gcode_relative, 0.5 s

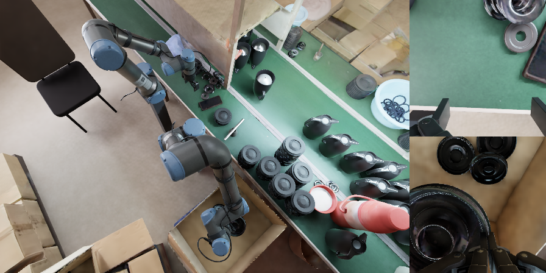R -174 -731 54, 34 14 -93, -34 94 1, 3. L 219 71 130, 0 0 -100, 6 -100 0, 87. Camera -242 -622 1361, 23 27 -94, 76 -65 0

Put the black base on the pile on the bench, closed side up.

T1 G91 G1 X28.5 Y16.7 Z41.9 A3.2 B0.3 C7.1 S0.0
T2 G91 G1 X0.0 Y0.0 Z0.0 A0.0 B0.0 C0.0 S87.6
